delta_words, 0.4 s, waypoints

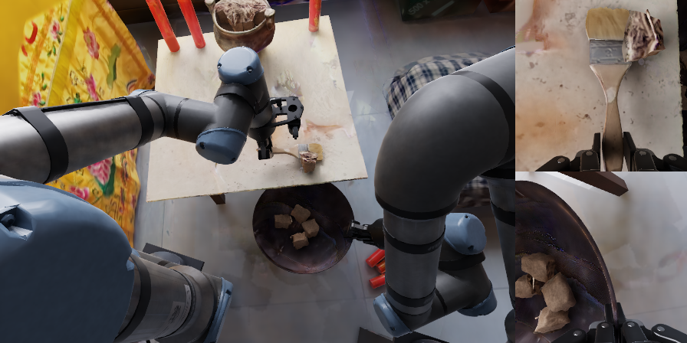R 164 837 161, -52 84 16, 79 55 -28, 6. L -43 692 361, 9 100 -1, 2 -1 -100, 25. Camera 740, -10 91 39, 99 10 0

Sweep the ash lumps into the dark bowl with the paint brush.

R right 0 close 5 L right 5 up 3 near 75 tipaway 0 close 25
